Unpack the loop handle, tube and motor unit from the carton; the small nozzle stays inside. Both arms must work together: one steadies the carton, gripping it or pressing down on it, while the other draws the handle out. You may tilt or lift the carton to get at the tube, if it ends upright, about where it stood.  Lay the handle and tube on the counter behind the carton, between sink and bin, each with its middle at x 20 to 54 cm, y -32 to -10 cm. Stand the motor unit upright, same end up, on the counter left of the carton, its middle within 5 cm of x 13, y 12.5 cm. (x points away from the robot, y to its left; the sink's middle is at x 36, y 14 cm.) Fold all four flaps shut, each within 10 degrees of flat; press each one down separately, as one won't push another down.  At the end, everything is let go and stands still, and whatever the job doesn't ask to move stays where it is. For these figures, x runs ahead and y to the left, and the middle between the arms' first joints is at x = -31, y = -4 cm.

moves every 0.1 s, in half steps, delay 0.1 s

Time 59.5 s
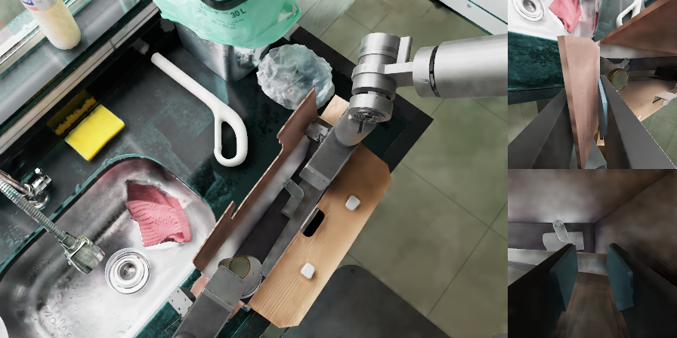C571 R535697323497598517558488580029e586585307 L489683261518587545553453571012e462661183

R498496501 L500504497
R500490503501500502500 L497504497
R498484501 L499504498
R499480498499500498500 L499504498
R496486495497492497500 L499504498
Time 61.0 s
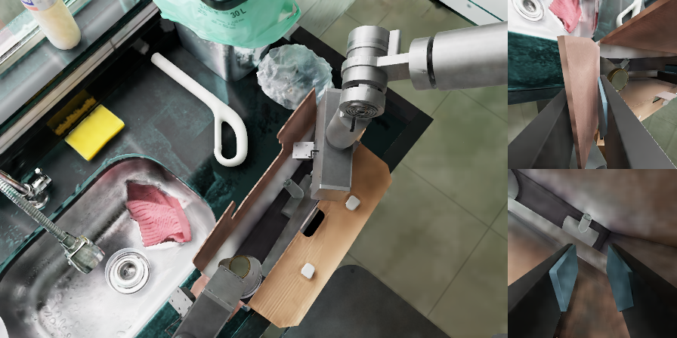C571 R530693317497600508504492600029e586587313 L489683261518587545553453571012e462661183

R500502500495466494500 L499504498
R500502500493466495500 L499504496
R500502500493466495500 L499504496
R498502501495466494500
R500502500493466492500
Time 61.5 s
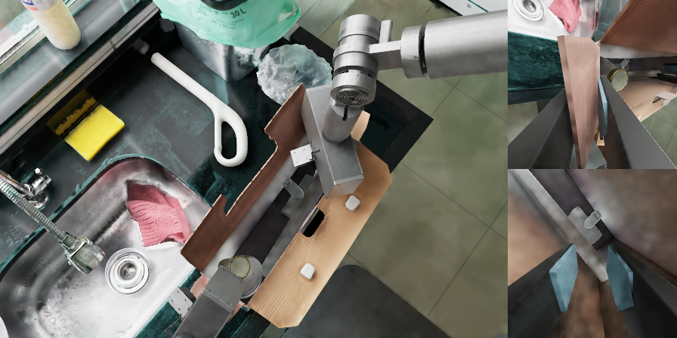C571 R531693317500600503474498597029e586591317 L489683261518587545553453571012e462661183

R504502505493466492500
R508500509495464494500
R509500511496470495500 L499504498
R509500511496478495500
R511498509497482497500 L499504498
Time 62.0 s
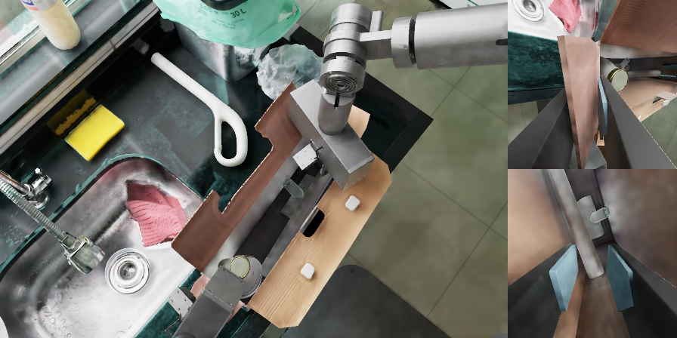C571 R533693319507600499444505583029e586595320 L489683261518587545553453571012e462661183

R507498508497486500500
R507500508496488498500 L500504497
R508500506497486497500 L500504497
R505500506497486497500 L499504498
R505498506497488497500 L499504498
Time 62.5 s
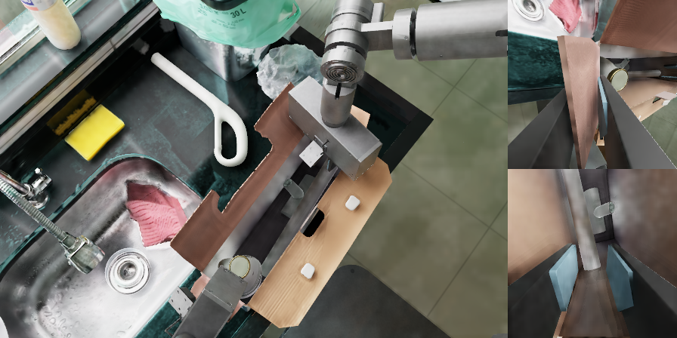C571 R534693321509600498435508576029e586596322 L489683261518587545553453571012e462661183

R505500506499490498500 L500504497
R504500505499492498500 L499504498
R505500503499492498500 L499504498
R504500505499492498500 L499504498
R504498505499492498500 L500504497
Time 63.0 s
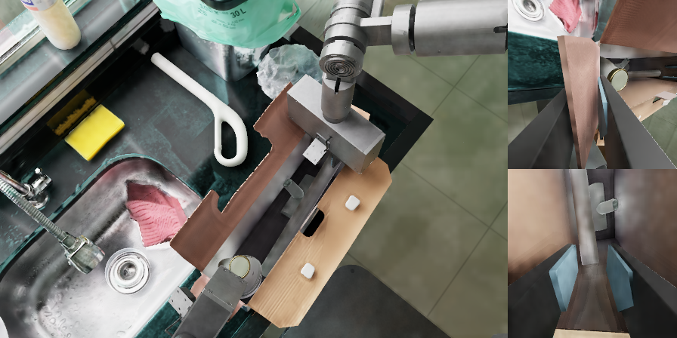C571 R536693322511599497428510569029e586596323 L489683261518587545553453571012e462661183

R503500503499492498500 L500504497
R503500503499494498500 L499504498
R504500505499494498500 L499504498
R504500505499492498500 L497504497
R503500503500492500500 L497504497
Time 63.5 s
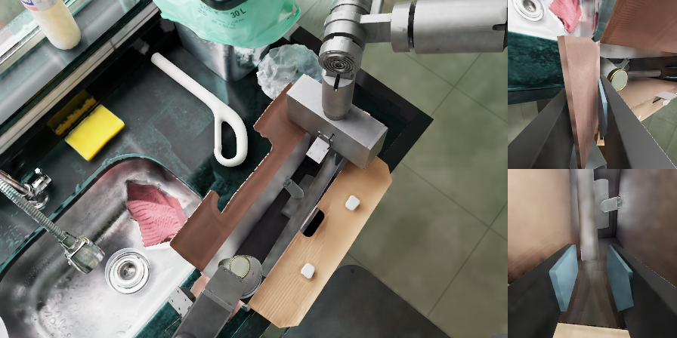C571 R537693323512599497424511564029e586597323 L489683261518587545553453571012e462661183

R503500503 L499504498
R504498502499494498500 L500504497
R503498503499492498500 L500504497
R503500503499494498500 L499504498
L499504498
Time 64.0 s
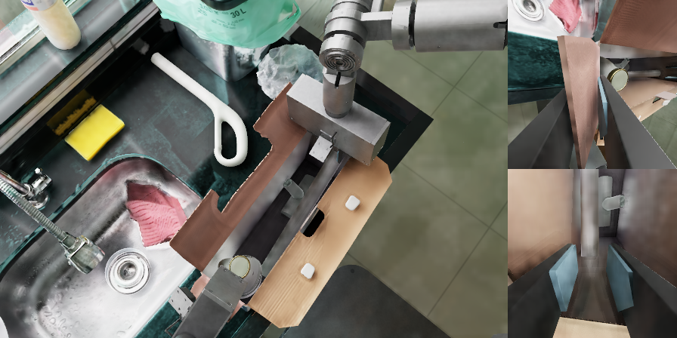C571 R537692324513599497421512560029e587597324 L489683261518587545553453571012e462661183

L499504498
L500504497
L500504497
L499504498
L497504497
L499504498
L499504498
L500504497
L500504497
L499504498
L499504498
L499504498
L499504498
R502506499500500503500 L500504497
R505510496498500504500 L500504497
R505510496 L499504498
R503510497500500503500 L499504498
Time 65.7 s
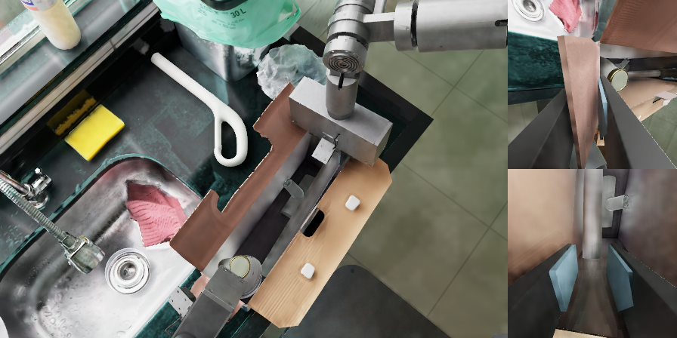C571 R538694323512599496420512558029e588597325 L489683261518587545553453571012e462661183

R503510497 L500504497
R504508499498500501500 L499504496
R502506499 L499504498
R500506500 L499504498
R500506500500500503500 L499504498
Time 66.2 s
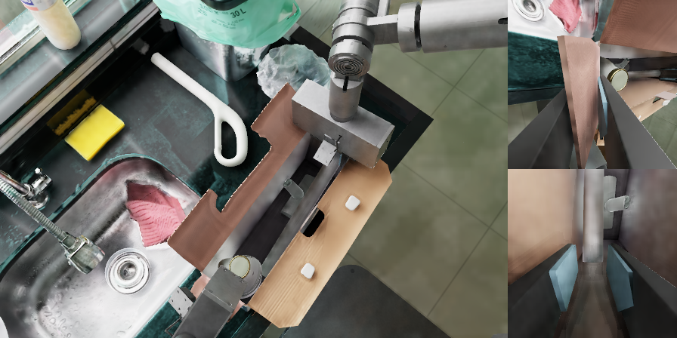C571 R539696323510599495419511558029e589597326 L489683261518587545553453571012e462661183

R502506499 L499504498
R503506500 L500504497
R500506500 L500504497
R500504500 L499504498
R500504500 L499504498
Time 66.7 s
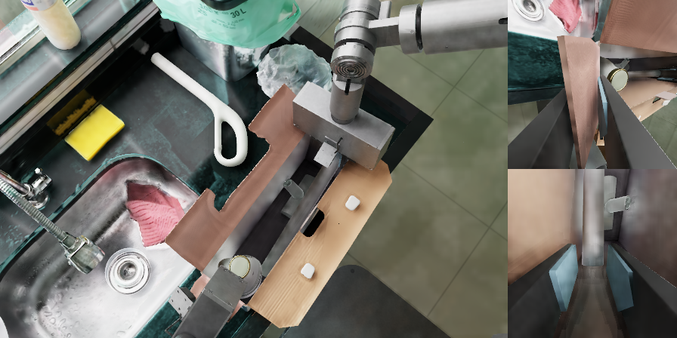C571 R539697323509599495419510558029e589597327 L489683261518587545553453571012e462661183

R500504500 L500504497
R500506500 L499504498
R500506500 L499504498
R500506500 L499504496
L497504497
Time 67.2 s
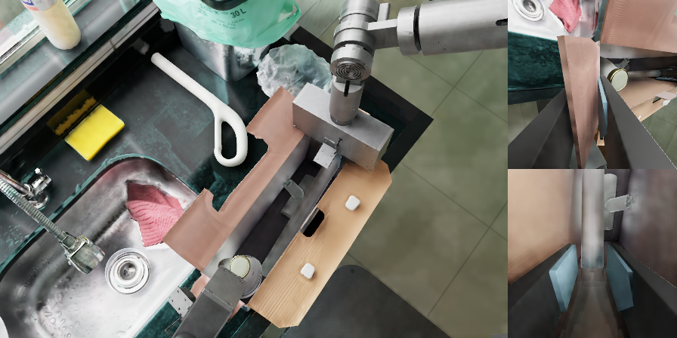C571 R539699323509599495419510558029e589598327 L489683261518587545553453571012e462661183

R500502500 L499504498
R500504500
hold
R500502500 L499504498
R500502500 L500504497
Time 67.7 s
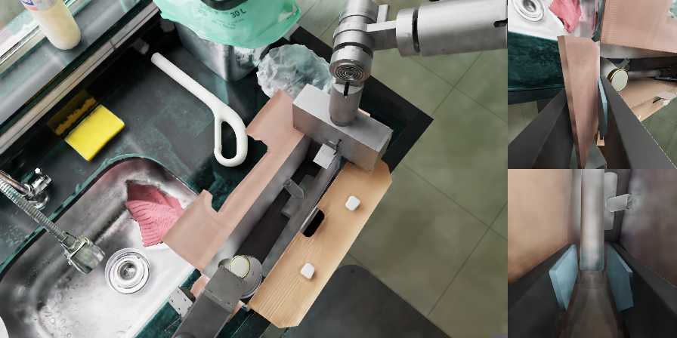C571 R539699323509599495419510558029e589599327 L489683261518587545553453570012e462661183

L500504497
L499504498
L499504498
L499504498
L499504498
L500504497
L500504497
L499504498
L499504498
L500504497
L500504497
L499504498
L499504498
R500502500497500497500 L499504498
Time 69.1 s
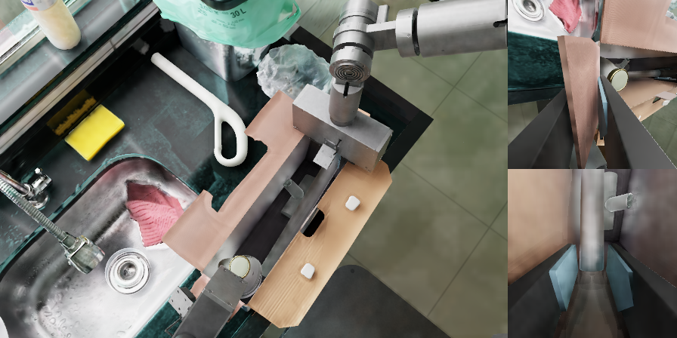C571 R539699323509599495419510558029e588599327 L489683261518587545553453571012e462661183

R500502500495502497500 L499504498
R500502500 L499504496
R500504500496500498500 L500504497
R500502500497500497495
R500502500499500498495 L499504498
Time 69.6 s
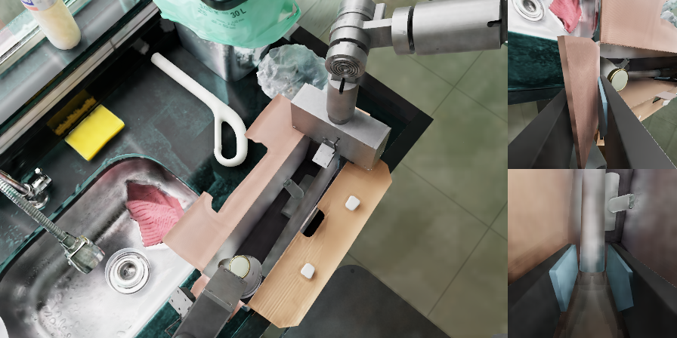C571 R539700323511599492420514558027e588601327 L489683261518587545553453571012e462661183

L499504498
L500502497
L500504497
L499504498
R500500500500500500493 L499504498
R500500500500500500493 L499504498
R500500500500500500494 L497504497
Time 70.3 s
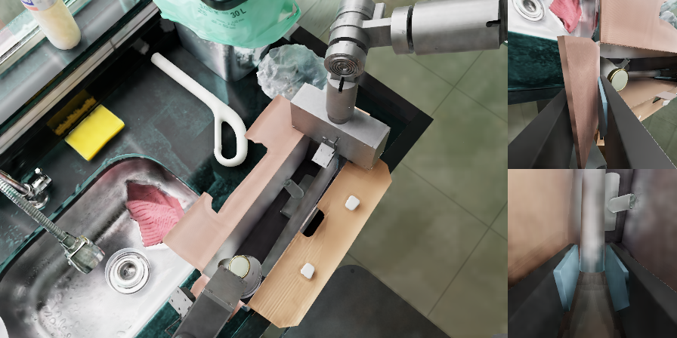C571 R539700323511599492420514558025e588601328 L489683261518587545553453571012e462661183

R500500500500500500504 L500502497
hold
R500500500499500498490 L499504498
L499504498
L500504497
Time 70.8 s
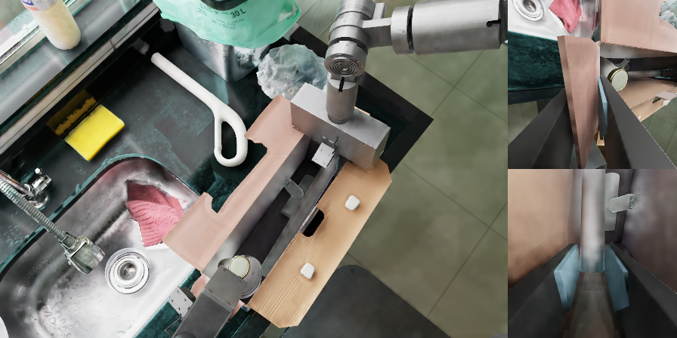C571 R539700323511599492420514558025e588601328 L489683261518587545553453571012e462661183

L500504497
L499504498
L499504498
hold
L499504498
L499504498
L500504497
L499504496
L499502498
hold
L499504498
L500504497
L500504497
L499504498
L499504498
R501496502 L500504497
R500494500 L499504498
R498490501 L499504498
R497486503 L500504497
R497482503 L499504498
R498480501501500502490 L499504498
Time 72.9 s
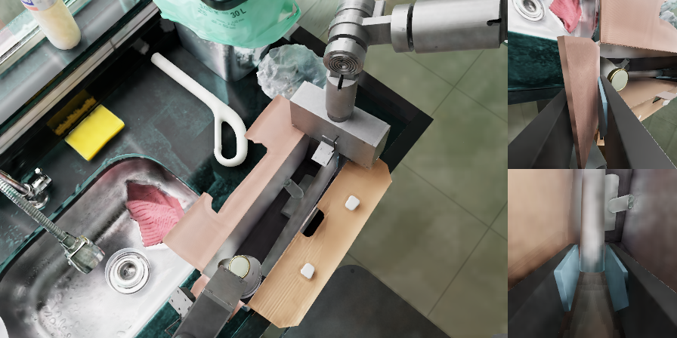C571 R538698323511599492420514558025e588600327 L489683261518587545553453571012e462661183

R498478501 L497504497
R497474503 L499504498
R496472501 L500502497
R496472501 L500504497
R497472503501500502490 L499504498
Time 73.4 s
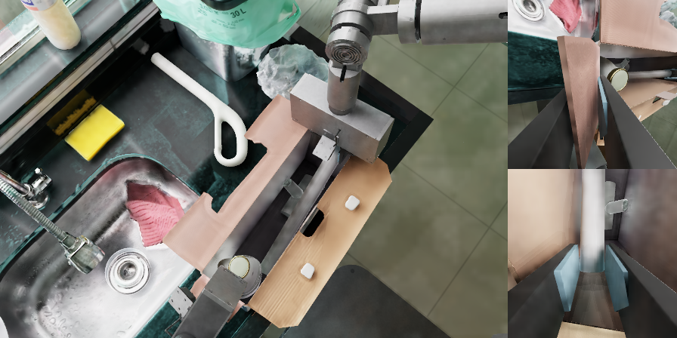C571 R538691323511599492419513558025e589597326 L489683261518587545553453571012e462661183

R497472503 L499504498
R497472503 L499504498
R497472503 L499504498
R496472501501500502490 L500504497
R496472501 L500504497
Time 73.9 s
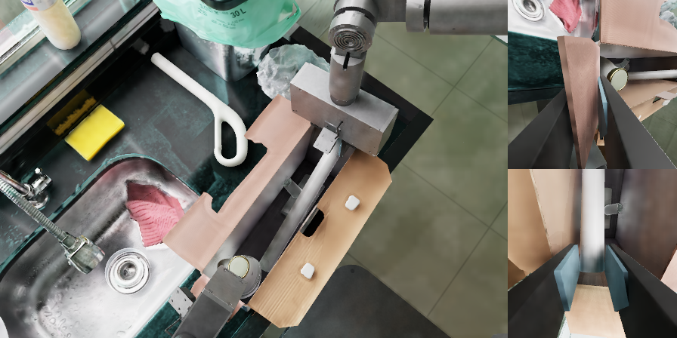C571 R537684324510599493419512558025e590593325 L489683261518587545553453571012e462661183

R498472501 L499504498
R498472501
R497476503500500503490 L499504498
R496478501 L499504498
R500486500 L500502497
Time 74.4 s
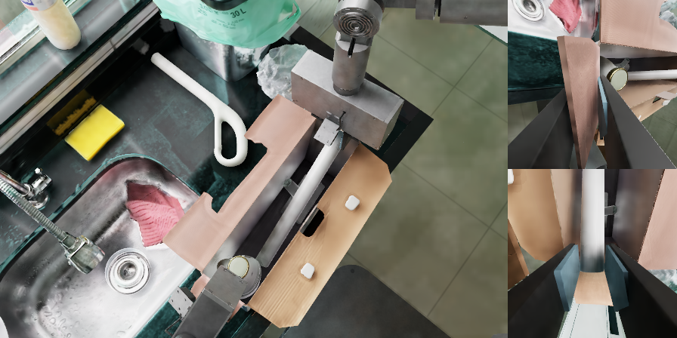C571 R537678324508599494420511559025e591591324 L489683261518587545553453571012e462661183

R500496500 L500502497
L497504497
L499504498
hold
L500504497
L500504497
L499504498
hold
L499504498
L499504498
L500504497
L500504497
R505486515503500503490e512490505
R516452549503496513490e551466522
R529416583505494525490e594444538
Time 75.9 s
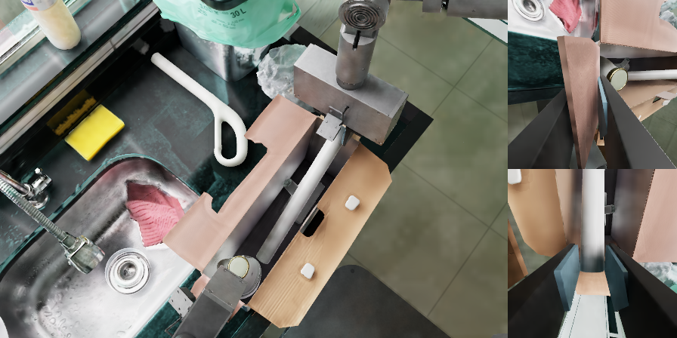C571 R538675327506600494419508557025e595588325 L489683261518587545553453571012e462661183

R541396594508494530490e620438539 L499504498
R544402578509492529490e618448530
R532434549507494520490e584468518 L500504497
R514472520502498509490e535488507 L500504497
R503494503 L499504498
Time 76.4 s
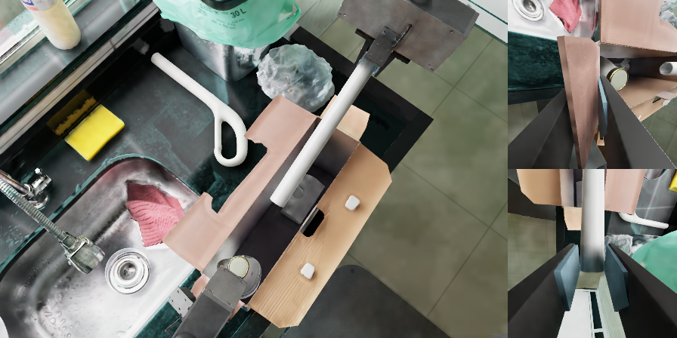C571 R546654345485599501416487552025e618577333 L489683261518587545553453571012e462661183

hold
L499504498
L500504497
L500504497
hold
L499504498
L499502498
hold
L499504498
L500504497
L499504498
L499504498
R489504496494498505490e503508510 L500504497
R460516490480496523490e510528531 L499504498
R425524493466498543490e523552554 L499504498
R410520514460504555490e533572569 L499504496
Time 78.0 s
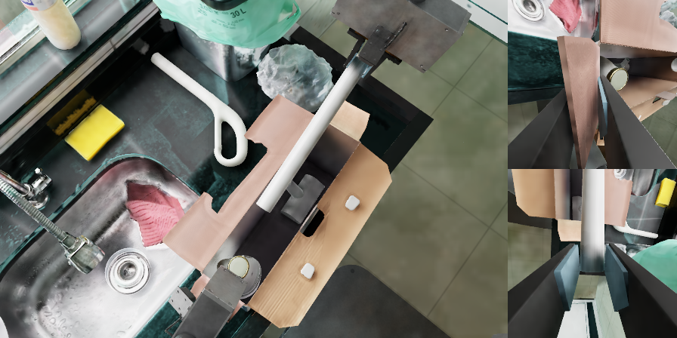C571 R537656343468594486417479552025e622583338 L489683261518587545553453571012e462661183

R411510553463516561490e544586573 L500504497
R430504597470530560490e553586565
R461506626481540551490e557576551
R489512625489538536490e550560536 L499504498
R505512585493524519490e531538521 L499504498
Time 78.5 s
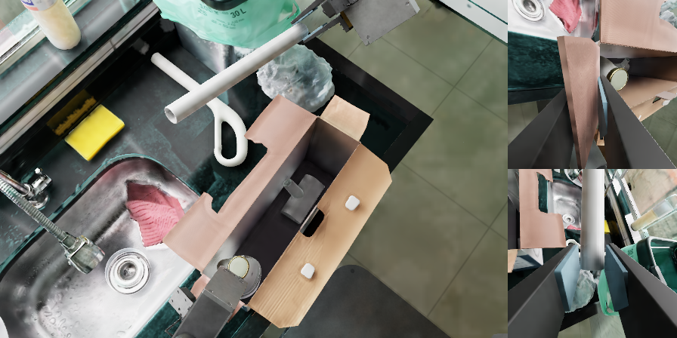C571 R520657364425564481446459574025e632599352 L489683261518587545553453571012e462661183

R506508534497510505490e512514508 L499504498
R501502504 L499504498
L500502497
L499504496
L499504498
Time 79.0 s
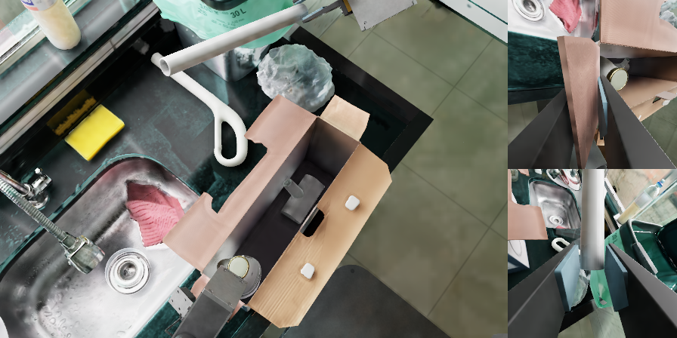C571 R521658371421559486454458578025e633605354 L489683261518587545553453571012e462661183

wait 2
L499504498
L499504498
L500504497
L500502497
L499504498
L499504498
L497504497
R492530494505494496490e484512503 L499504498
R472608471515482484490e443542504 L500504497
R458698439525468471490e401582501 L500504497
R459752403527456467490e379616491 L499504498
R471758380524450469490e384630476
R488720381516456476490e406622467 L500504497
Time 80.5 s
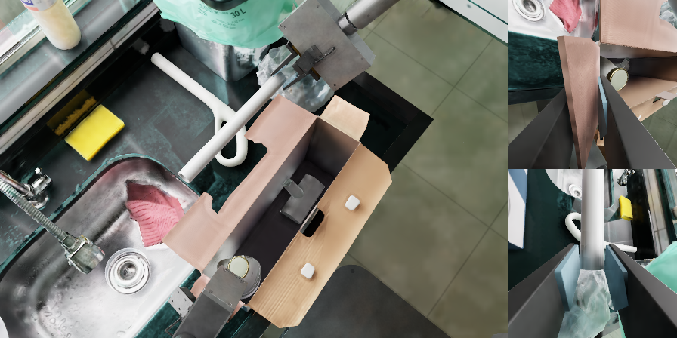C571 R514700357439577480428457555025e616620354 L489683261518587545553453571012e462661183

R498638415507472486490e445582473 L500504497
R501554465502490493490e480534489
R500510494 L499504498
L499504498
hold
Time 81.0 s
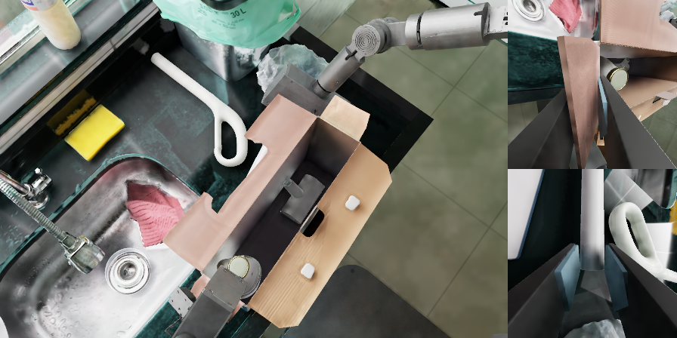C571 R513725343450583475416462539025e604636349 L489683261518587545553453571012e462661183

L499504498
L499504498
L500504497
L497504497
L499502498
hold
L499504498
L499504498
L500504497
L500504497
R500504500 L499504498
R499506498 L499504498
R500506500 L500504497
R500506500 L499504498
R500506500 L499504498
R500506500e490488495 L500502497
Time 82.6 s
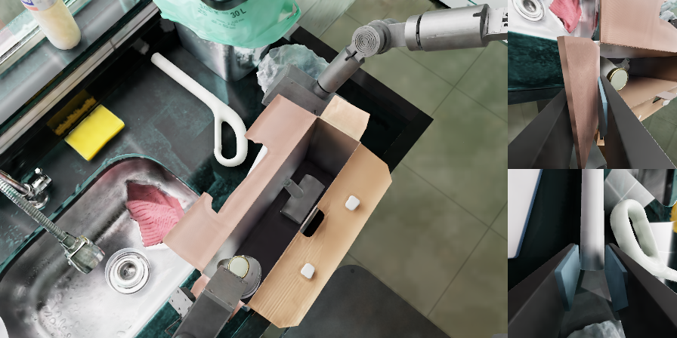C571 R513726344450583475416462539025e604637349 L489683261518587545553453571012e462661183

R500506500e489484494 L500504497
R501504502 L499504498
R500504500 L499504498
R500504500 L499504498
R500506500 L497504497
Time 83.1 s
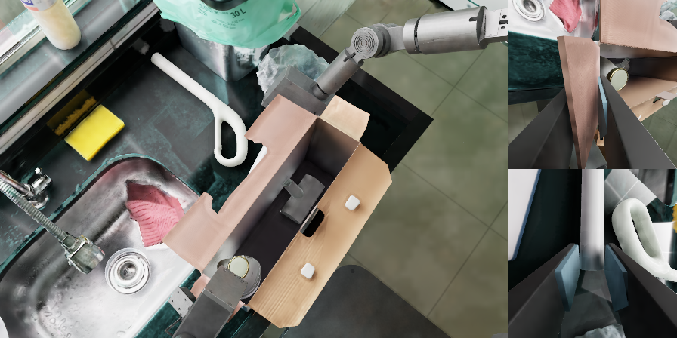C571 R512727343450583475416462540024e603636348 L489683261518587545553453571012e462661183

R500506500 L500504497
R500506500 L500502497
R500504500 L499504498
R500504500 L499504498
R500504500 L499504498
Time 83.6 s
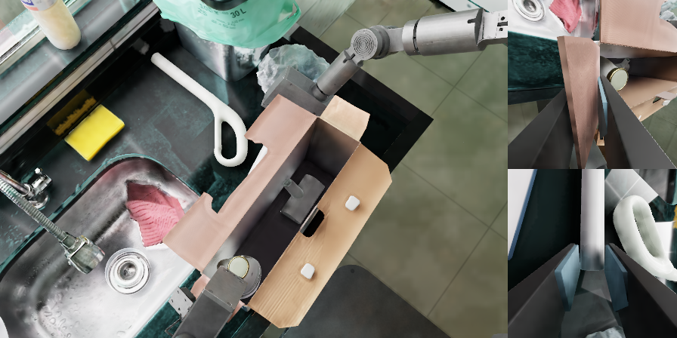C571 R512728344450583475417462540024e602636348 L489683261518587545553453571012e462661183

Re495492497 L499504498
Re495490497 L497504497
L500504497
hold
hold
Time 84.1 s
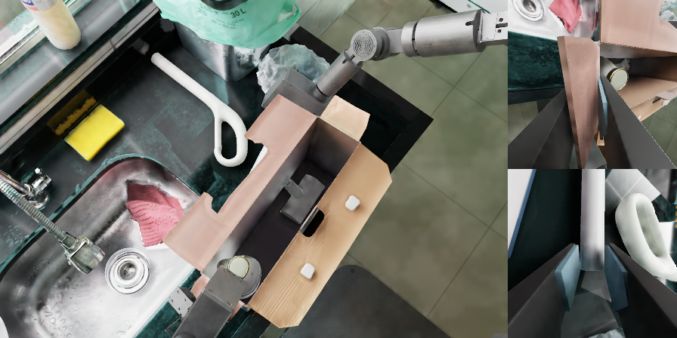C571 R513729344450583475416462539024e602636347 L489683261518587545553453571012e462661183

L499504498
hold
L499502498
L499504498
L499504498
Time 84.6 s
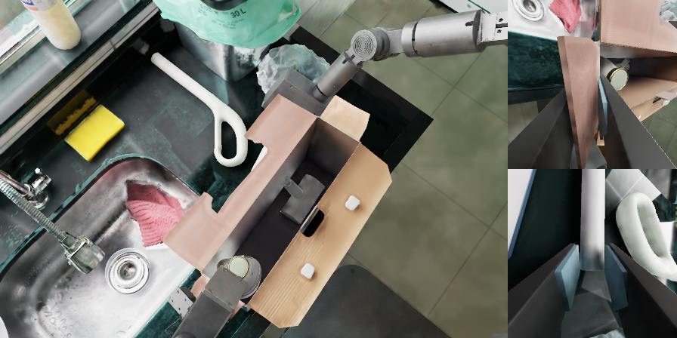C571 R513729344451583475416462539024e602636347 L489683261518587545553453571012e462661183

L500504497
L500504497
L499504498
R500500500500500500504 L501502502497500500511
R498500501 L505498503500500500511
R498498501498500501514 L509496508502498499507
R497498500498500501512 L512498508502496499500
R498500501500500500505 L509504508
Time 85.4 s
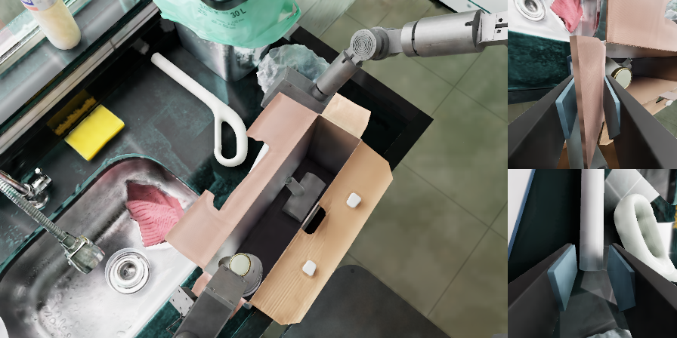C571 R512729344450583475416461539034e601636347 L489684261517588544552454572024e463661184

L505510506
L504510505
L503510503
R504492502 L500506503500500500492
R510484505 L501504502500502500492
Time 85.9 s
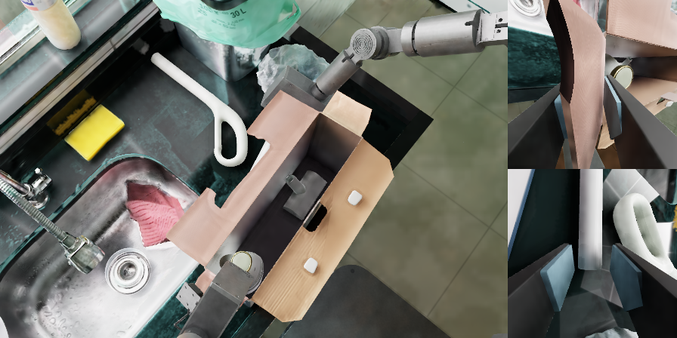C571 R512728343450583475416462539036e602635348 L491685263518587545551453572021e464662184

R512480508 L500502500500502500489
R514478507 L500502500500500500492
R515476508497502500500 L500502500500500500492
R515478508496502501500 L499502498500500500494
R515480508494504500500
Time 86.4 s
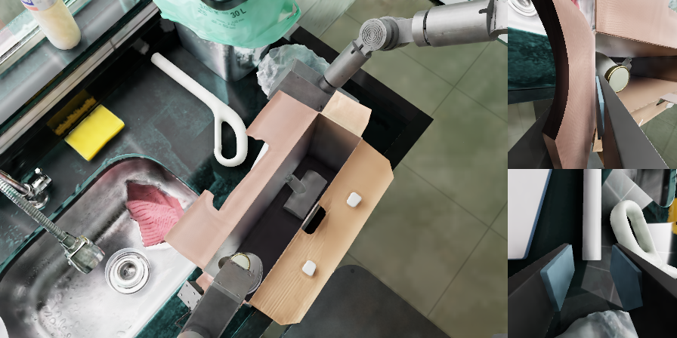C571 R516723345450583474417462540036e606631350 L492685263518587545551452571009e464662184

R516480507492504499500
R516478510492504499494
R516480510493504501494
R515478508493504501495
R518480508490506501500
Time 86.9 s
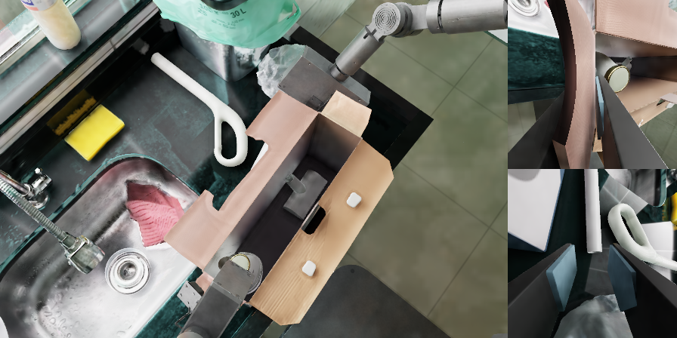C571 R520718347449581470418465545031e610629352 L492685263518587545551452571009e464662184

R518480508490506501500
R518480508492504499500e511482504
R515480508492504499494e510480502
R515480508492504499494
R518478508492504499495
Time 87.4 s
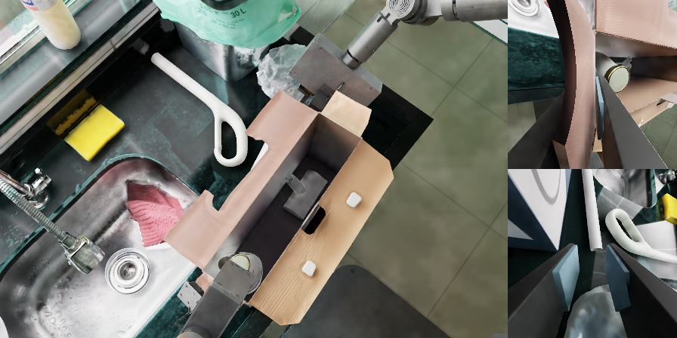C571 R524713348448578465420469551025e614626354 L492685263518587545551452571009e464662184

R518478508493504501500
R515480508493506501500
R516480507492506499500
R518480508492504499495
R516480510492504499495
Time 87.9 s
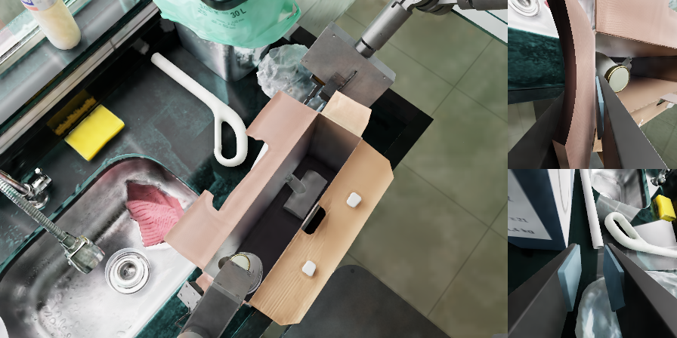C571 R529707350447575461422474557021e619623355 L492685263518587545551452571009e464662184

R515480508490504501495
R516480510490504501500
R518480508492506499500
R516480507492506499500
R515478505490504501495
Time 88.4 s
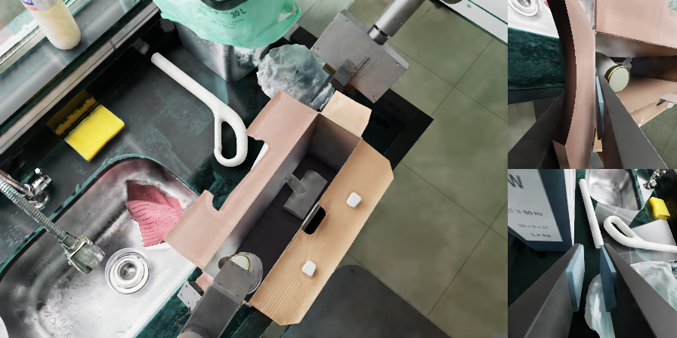C571 R534701352445571457425480562015e624622357 L492685263518587545551452571009e464662184

R514480507492504499495
R508488506494504500500
R507488502493504501500
R508484501490506501500
R507484502490506501500
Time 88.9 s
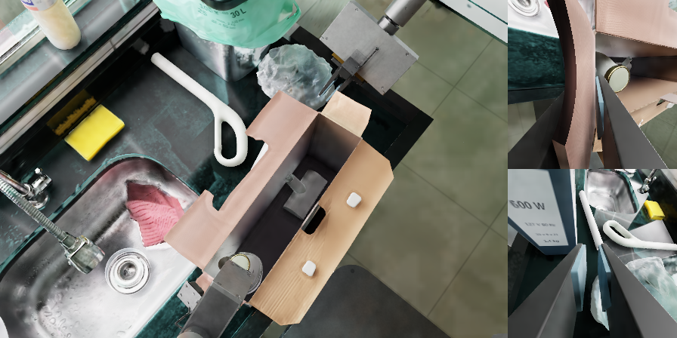C571 R536697353443568454427484567011e627621357 L492685263518587545551452571009e464662184

R503492500494502500500
R503492500494502500500
R504490499492504499500
R504490499492504499500
R504490499493504501500
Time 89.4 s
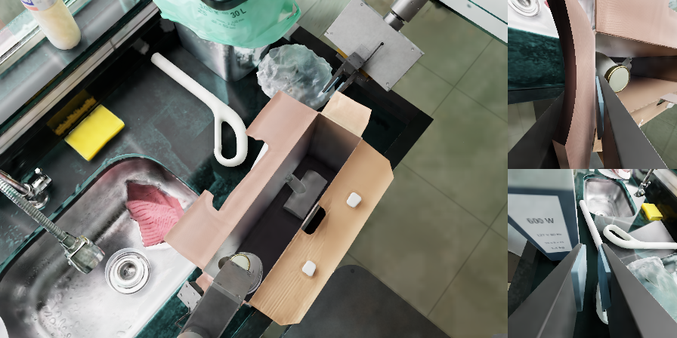C571 R537694352442565451429489570011e629621358 L492685263518587545551452571009e464662184

R503492500494504500500
R504494502494504500495e499492498
R503492500494502500495
R504492499496502501500
R503494500496502501500
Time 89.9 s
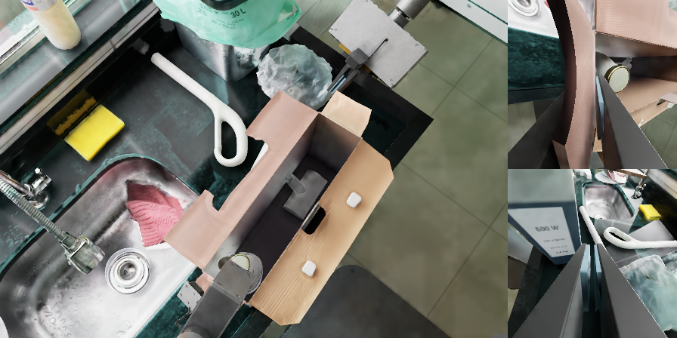C571 R538692352440562449431493572003e629620358 L492685263518587545551452571009e464662184

R503494500
R501496502497502500500
R503496500496502498500
R502496499496502498500
R500496500496502501500
